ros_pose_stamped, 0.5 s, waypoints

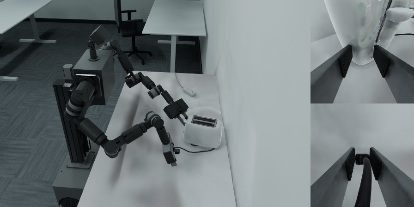R 534 -407 68, 31 4 -95, 13 -99 1, 24. L 600 -57 91, 64 -60 -48, -68 -73 0, 38. Camera 543 -1561 1262, -8 82 -56, 99 10 0
right_pose: {position: {x: 0.5342, y: -0.4068, z: 0.0682}, orientation: {x: -0.985, y: -0.066, z: -0.156, w: 0.008}}
right_gripper: {position: 0.0245}
left_pose: {position: {x: 0.6001, y: -0.0571, z: 0.0906}, orientation: {x: 0.801, y: -0.316, z: 0.472, w: 0.187}}
left_gripper: {position: 0.0377}

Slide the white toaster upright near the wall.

right_pose: {position: {x: 0.5344, y: -0.4069, z: 0.0683}, orientation: {x: -0.985, y: -0.066, z: -0.157, w: 0.008}}
right_gripper: {position: 0.0000}
left_pose: {position: {x: 0.6015, y: -0.0625, z: 0.0910}, orientation: {x: 0.802, y: -0.315, z: 0.472, w: 0.187}}
left_gripper: {position: 0.0362}
